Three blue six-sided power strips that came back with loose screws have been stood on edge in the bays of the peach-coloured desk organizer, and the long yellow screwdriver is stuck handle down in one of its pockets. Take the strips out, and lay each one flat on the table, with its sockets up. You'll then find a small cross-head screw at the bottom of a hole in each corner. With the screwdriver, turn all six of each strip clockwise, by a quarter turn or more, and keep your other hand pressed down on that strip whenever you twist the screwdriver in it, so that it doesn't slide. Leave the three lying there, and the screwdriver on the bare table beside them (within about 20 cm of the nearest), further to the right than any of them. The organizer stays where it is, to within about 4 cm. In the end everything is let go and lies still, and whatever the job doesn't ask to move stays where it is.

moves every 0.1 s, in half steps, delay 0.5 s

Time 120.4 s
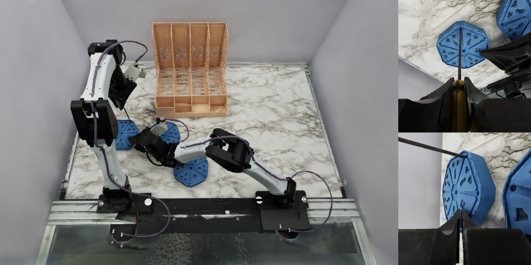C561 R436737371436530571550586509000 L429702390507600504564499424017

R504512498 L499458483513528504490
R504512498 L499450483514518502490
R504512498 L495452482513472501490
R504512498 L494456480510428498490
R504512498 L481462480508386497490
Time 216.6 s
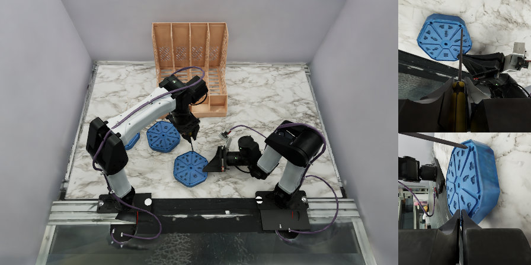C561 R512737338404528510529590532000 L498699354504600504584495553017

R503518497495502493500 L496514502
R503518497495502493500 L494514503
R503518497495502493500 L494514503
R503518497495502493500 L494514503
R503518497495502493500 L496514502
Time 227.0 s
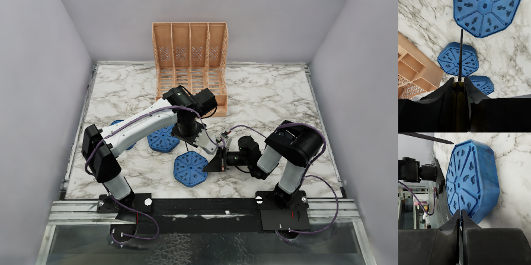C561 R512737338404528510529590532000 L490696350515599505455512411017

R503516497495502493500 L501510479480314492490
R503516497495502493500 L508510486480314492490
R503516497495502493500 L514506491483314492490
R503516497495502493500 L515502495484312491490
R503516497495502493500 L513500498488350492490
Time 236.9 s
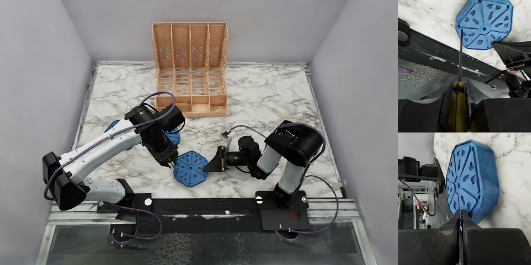C561 R512737338404528510529590532000 L481699330507600506582491557017

R503516497495502493500 L496502502501510501490
R503516497495502493500 L497500503501504501490
R503516497495502493500
R503516497495502493500
R503516497495502493500 L501508501499502504490
R503516497495502493500 L503518503495502509490
R503516497495502493500 L504522504492502512490
R503516497495502493500 L504524504490502510490
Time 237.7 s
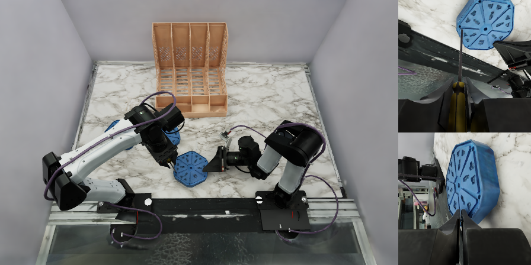C561 R512737338404528510529590532000 L480699330507600505583491555017

R501516499495502493500 L503514503495502506490
R501516499495502493500 L501506501
R503516497495502493500
R503516497495502493500 L500504500
R503516497495502493500 L500504500
R503516497495502493500 L500504500
R503516497495502493500 L500504500
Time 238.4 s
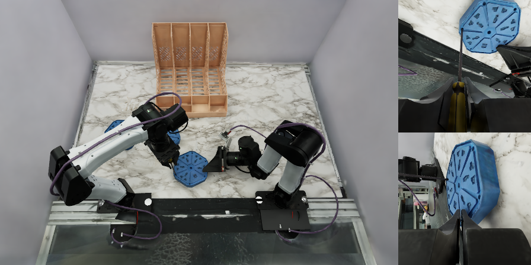C561 R512737338404528510529590532000 L481702330503600501583497555017

R503516497495502493500 L500504500
R503516497495502493500
R503516497495502493500
R503516497495502493500
R503516497495502493500
R501516499495502493500
R503516497495502493500 L503504497496502504490
R503516497495502493500 L505506494495504506490
R503516497495502493500 L502506504495498506490
R501516499495502493500 L495506514496492504490
R503516497495502493500 L498508511497544506490
R503516497495502493500 L500508506499596504490
R501516499495502493500 L503508503503644503490
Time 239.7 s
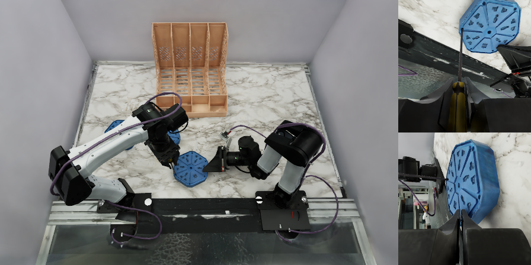C561 R512737338404528510529590532000 L481702331502600501584497554017

R501516499495502493500 L500504503503668500490
R503516497495502493500 L490508502504682498490
R503516497495502493500 L485508505503686497490
R503516497495502493500 L483510512503688497490
R501516499495502493500 L488510519501690496490
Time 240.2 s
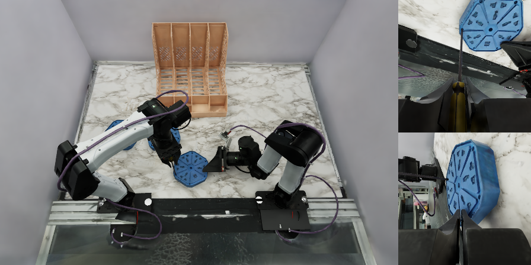C561 R512737338404528510529590532000 L482702332500600498593500536017

R503516497495502493500 L495510517503690497490
R503516497495502493500 L501510517503692497490
R503516497495502493500 L503510508506690497490
R503516497495502493500 L506508500506690497490
R503516497495502493500 L501508496507688495490
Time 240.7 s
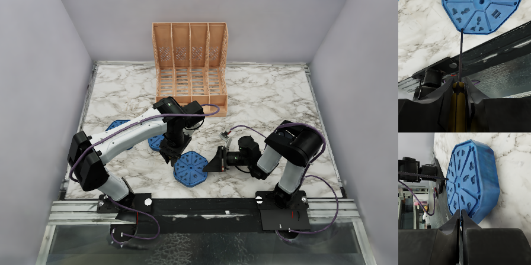C561 R512737338404528510529590532000 L483702331502600500578498437017

R503516500495502493500 L494508495507688495490
R503516497495502493500 L488510495505660494490
R503516497495502493500 L481508494504632496490
R503516497495502493500 L470490488509586487490
R503516497495502493500 L460470485515552478490
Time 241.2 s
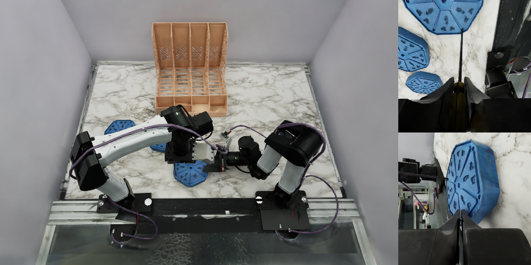C561 R512737338404528510529590532000 L482702330505600499476500403017

R501516499495502493500 L463462484515526475490
R503516497495502493500 L470456488512510478490
R503516497495502493500 L490468490498454487490
R503516497495502493500 L508484494484402496490
R503516497495502493500 L529486486474356498490
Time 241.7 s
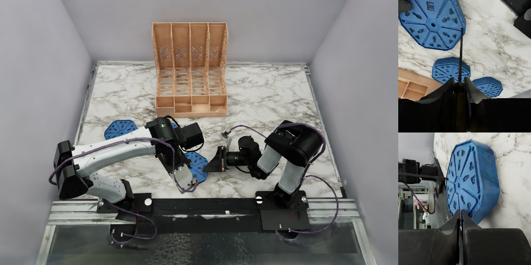C561 R512737338404528510529590532000 L479702329512599498413510452017

R503516497495502493500 L549482480473330494490
R503516497495502493500 L562480465474318493490
R503516497495502493500 L573474456477310490490
R503516497495502493500 L580476454480302489490
R503516497495502493500 L585482456478294491490
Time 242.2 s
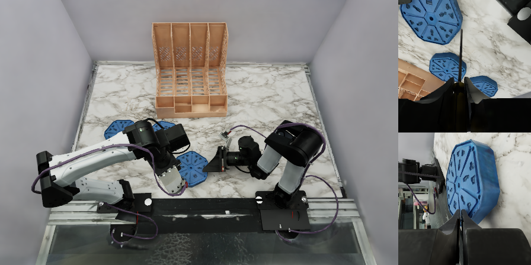C561 R512737338404528510529590532000 L474698327518598502421515440017

R503516497495502493500 L575486463479288494490
R503516497495502493500 L567486472481280494490
R501516499495502493500 L559486484483276492490
R503516497495502493500 L551486492484270494490
R503516497495502493500 L544486503484266494490
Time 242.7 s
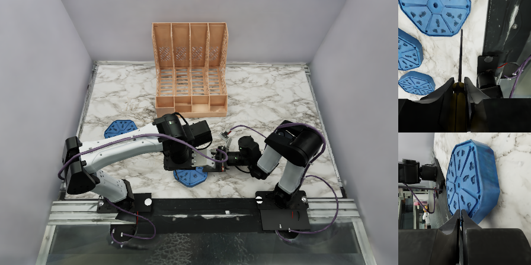C561 R512737338404528510529590532000 L484699322511599502502502400017

R503516497495502493500 L537488507484264494490
R503516497495502493500 L529488507487300493490
R503516497495502493500 L523484508491334492490
R503516497495502493500 L520480511495380490490
R501516499495502493500 L517480511498424490490
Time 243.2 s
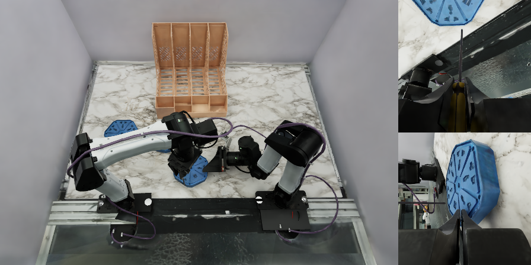C561 R512737338404528510529590532000 L492700319505600502586497449017

R504516498495502493500 L513482509501458490490
R503516497495502493500 L509484508502476491490
R503516497495502493500 L507484507502484491490
R503516497495502493500 L506484508504488490490
R503516497495502493500 L506484508505492491490
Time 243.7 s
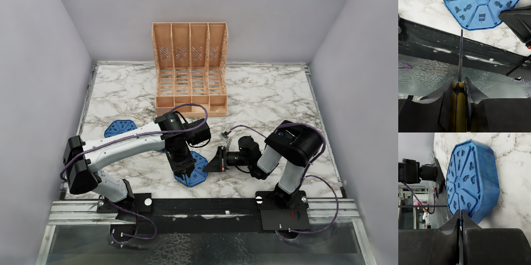C561 R512737338404528510529590532000 L493701320502600500593499536017

R503516497495502493500 L504488504504496493490
R503516497495502493500 L503494503
R504516498495502493500 L503498503
R503516497495502493500
R503516497495502493500
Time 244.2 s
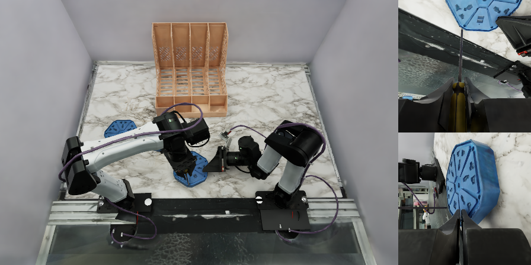C561 R512737338404528510529590532000 L494700321503600500587497549017

R503516497495502493500
R503516497495502493500 L502500507500490500490
R503516497495502493500 L505500513499480501490
R503516497495502493500 L503500511499484501490
R503516497495502493500 L500500508500492500490
R503516497495502493500 L502500504
R503516497495502493500
R503516497495502493500 L503510503497498506490
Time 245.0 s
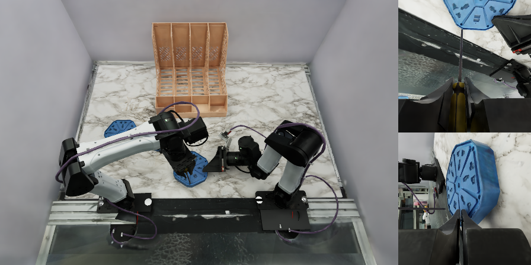C561 R512737338404528510529590532000 L494699321506600501585494552017

R503516497495502493500 L504520504496500510490
R503516497495502493500 L504524504495500512490
R503516500495502493500 L504524504495500512490
R501516499495502493500 L503514503496498507490
R503516497495502493500 L501508501
R503516497495502493500
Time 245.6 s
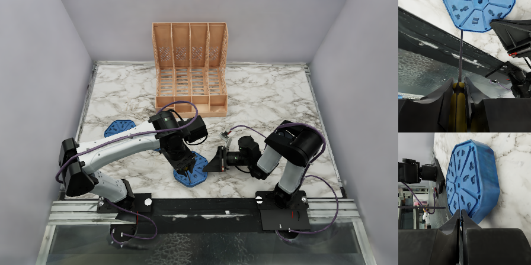C561 R512737338404528510529590532000 L495699322505600501583495555017

R503516497495502493500
R503516497495502493500
R503516497495502493500
R503516497495502493500
R503516497495502493500
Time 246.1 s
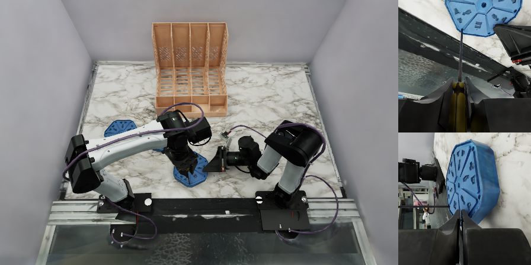C561 R512737338404528510529590532000 L495702322501600499583500555017

R501516499495502493500
R503516497495502493500
R504516498495502493500
R503516497495502493500
R503516497495502493500
R501516499495502493500 L500502494501504501490
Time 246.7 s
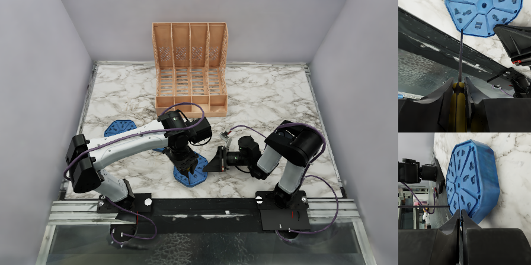C561 R512737338404528510529590532000 L495702323500600498583501556017

R503516497495502493500 L500506489500506503490
R503516497495502493500 L497506500500502503490
R503516497495502493500 L496508513499496504490
R503516497495502493500 L498508509500546503490
R503516500495502493500 L500510503501600501490
R503516497495502493500 L499510499506648500490
R503516497495502493500 L496510499506674497490
R503516497495502493500 L487510502505686494490
R503516497495502493500 L482510505507692493490
R503516497495502493500 L482510511507696493490
R503516497495502493500 L482510516507700493490
R503516497495502493500 L491510519507702495490
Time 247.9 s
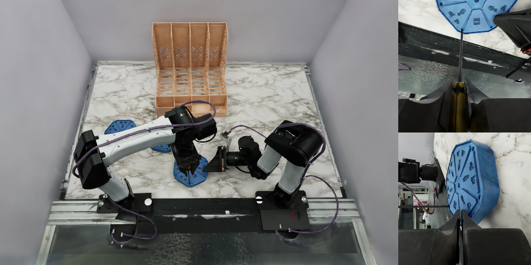C561 R512737338404528510529590532000 L497702323498600497599502512017

R503516497495502493500 L496510519508704497490
R503516497495502493500 L502510510508706497490
R503516497495502493500 L503510503508708497490
R503516497495502493500 L503510500508706497490
R503516497495502493500 L501510499508706497490
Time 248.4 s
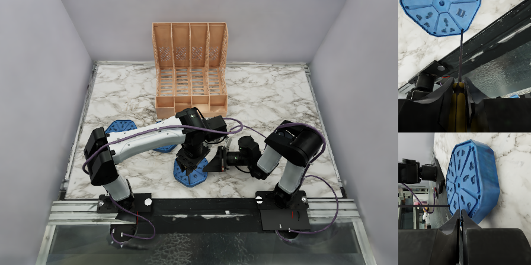C561 R512737338404528510529590532000 L496702322504600499567497426017

R503516497495502493500 L493510496506670497490
R503516497495502493500 L484510494504636498490
R503516497495502493500 L476490494507588490490
R503516497495502493500 L469468493508554483490
R501516499495502493500 L470460494508530480490
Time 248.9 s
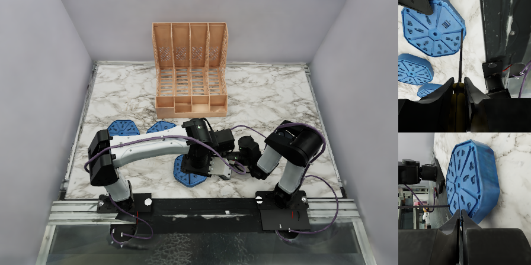C561 R512737338404528510529590532000 L496702321506600497463500407017

R501516499495502493500 L476456497508518480490
R503516497495502493500 L487476496498462490490
R503516497495502493500 L496494496487408499490
R503516497495502493500 L517502499479362502490
R503516497495502493500 L534498504477336501490
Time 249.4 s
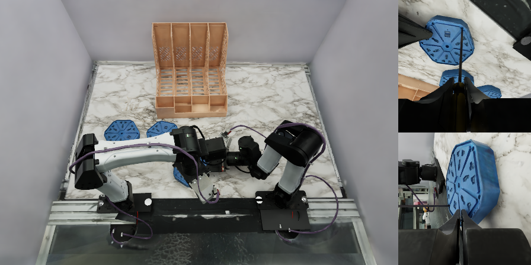C561 R512737338404528510529590532000 L493699321513599498415510448017

R501516499495502493500 L550494508476324500490
R503516497495502493500 L557494509477320498490
R503516497495502493500 L557494506476316497490
R503516497495502493500 L554496504476316497490
R503516497495502493500 L542496496477314498490
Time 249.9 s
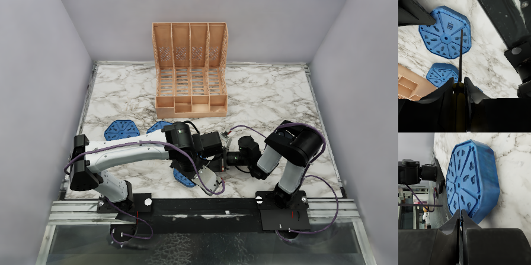C561 R512737338404528510529590532000 L494697321516599500440510420017

R503516497495502493500 L537496493477314498490
R503516497495502493500 L526496489477314498490
R503516497495502493500 L522496491479314499490
R503516497495502493500 L515498492477314501490
R503516497495502493500 L511498494477314501490
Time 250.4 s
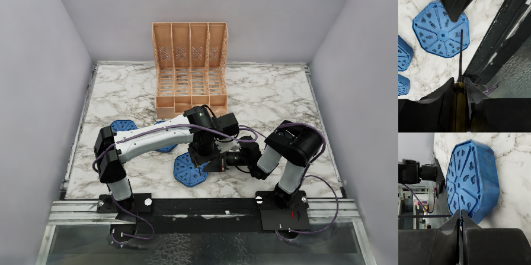C561 R512737338404528510529590532000 L506698327512599505543499410017

R503516497495502493500 L505490494484356499490
R503516497495502493500 L504484496490400496490
R503516497495502493500 L500484494494444495490
R503516497495502493500 L494490492496470496490
R503516497495502493500 L491492489497484497490
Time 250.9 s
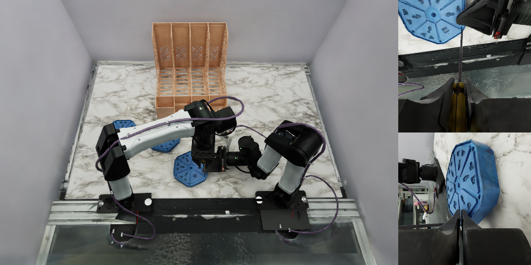C561 R512737338404528510529590532000 L510700329505600504600495497017

R501516499495502493500 L491490489497492497490
R503516497495502493500 L491490489
R503516497495502493500 L491490489
R503516497495502493500 L491490492
R503516497495502493500 L493494493
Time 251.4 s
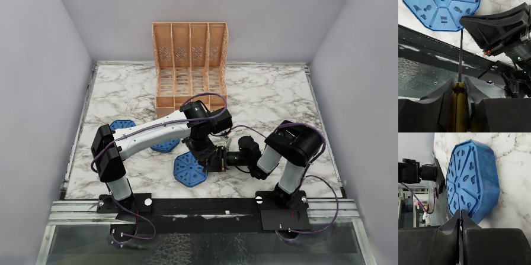C561 R512737338404528510529590532000 L511700330503600502587497549017

R503516497495502493500 L497498494
R503516497495502493500 L498504496
R503516497495502493500
R503516497495502493500
R503516497495502493500
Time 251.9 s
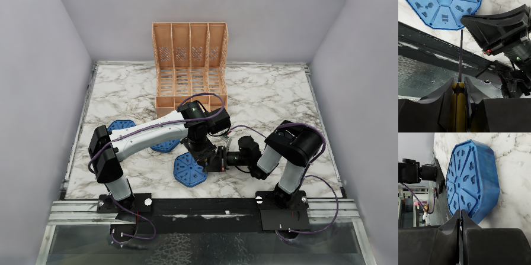C561 R512737338404528510529590532000 L510698329505600502586495551017

R503516497495502493500 L500502503
R503516497495502493500 L497502506501502501490
R503516497495502493500 L499502504
R503516497495502493500 L499502504
R503516497495502493500 L500514506499502504490
R501516499495502493500 L503526506496502510490
R503516497495502493500 L503532506495502512490
R501516499495502493500 L505534507495502512490
R503516497495502493500 L502522507498502509490
R503516497495502493500 L500516506497502506490
R503516497495502493500 L500516506500502506490
R503516497495502493500 L500516506500502506490
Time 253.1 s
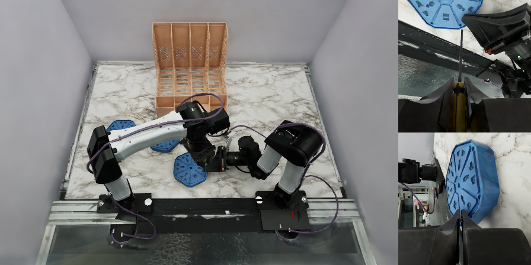C561 R512737338404528510529590532000 L510699329504600501586496551017

R503516497495502493500 L500516506500502506490
R503516497495502493500 L502516504497502506490
R503516497495502493500 L502514504
R503516497495502493500 L503514503
R503516497495502493500 L501514501
R503516497495502493500 L501514501
R503516497495502493500 L501514501
R503516497495502493500 L501514501
R503516497495502493500 L501514501
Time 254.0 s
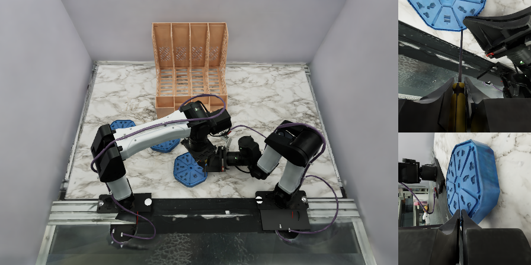C561 R512737338404528510529590532000 L510701329502600499586499551017

R503516497495502493500 L501514501
R503516497495502493500 L501514501
R503516497495502493500 L497496497501502499490
R503516497495502493500 L491480495505502491490
R503516497495502493500 L494478495505502491490
R501516499495502493500 L497476494505502491490
R503516497495502493500 L503482497504500496490
R503516497495502493500 L504490498
R503516497495502493500 L504490501
R503516497495502493500 L504490501
R501516499495502493500 L504490501
R503516497495502493500 L504490501
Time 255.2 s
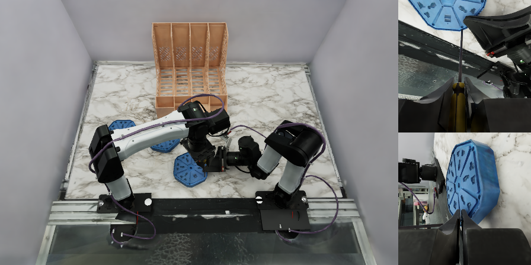C561 R512737338404528510529590532000 L510700329503600499586498551017

R503516497495502493500 L504490501
R503516497495502493500 L503490500
R501516499495502493500 L503490500
R503516497495502493500 L503490500
R503516497495502493500 L501490501
R503516497495502493500 L501490501
R503516497495502493500 L501490501
R503516497495502493500 L501492501
R503516497495502493500 L501496501
R501516499495502493500
R503516497495502493500
R503516497495502493500
